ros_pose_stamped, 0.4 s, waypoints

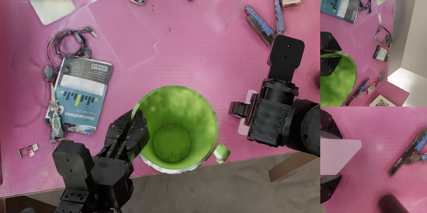R 354 -183 20, 18 -10 -98, -43 -90 1, 71. L 370 56 112, 73 -43 -52, -32 -90 29, 9. Camera 158 48 1026, 24 -4 -97, -17 -99 0
right_pose: {position: {x: 0.3544, y: -0.1832, z: 0.0202}, orientation: {x: 0.970, y: -0.222, z: 0.100, w: 0.027}}
right_gripper: {position: 0.0713}
left_pose: {position: {x: 0.3696, y: 0.0558, z: 0.1125}, orientation: {x: 0.869, y: -0.079, z: 0.442, w: 0.209}}
left_gripper: {position: 0.0094}

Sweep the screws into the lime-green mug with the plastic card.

right_pose: {position: {x: 0.3545, y: -0.1837, z: 0.0196}, orientation: {x: 0.969, y: -0.223, z: 0.100, w: 0.026}}
right_gripper: {position: 0.0604}
left_pose: {position: {x: 0.3820, y: 0.0588, z: 0.1098}, orientation: {x: 0.869, y: -0.079, z: 0.441, w: 0.207}}
left_gripper: {position: 0.0000}
